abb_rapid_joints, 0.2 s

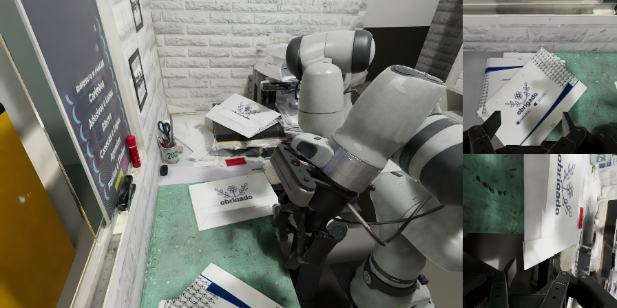R joints 27 17 31 -157 -42 112 89, 173 -139 50, 12 -82 -55, 10 -55 83, 58. L joints 6 -63 4 -162 1 125 8, 342 274 392, 45 0 -89, -1 -100 -1, 88. Camera 482 582 810, -12 -83 -55, -99 14 0
T_ROB_R: MoveAbsJ [27.4,17.4,30.7,-156.7,-42.1,112.4,89.1], vmax, fine, tool0;
T_ROB_R: g_MoveTo 57.6;
T_ROB_L: MoveAbsJ [6.1,-63.3,4.4,-162.1,1.2,125.1,7.9], vmax, fine, tool0;
T_ROB_L: g_MoveTo 88.0;

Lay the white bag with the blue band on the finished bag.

T_ROB_R: MoveAbsJ [29.6,23.8,29.0,-153.6,-44.8,110.3,93.9], vmax, fine, tool0;
T_ROB_R: g_MoveTo 57.5;
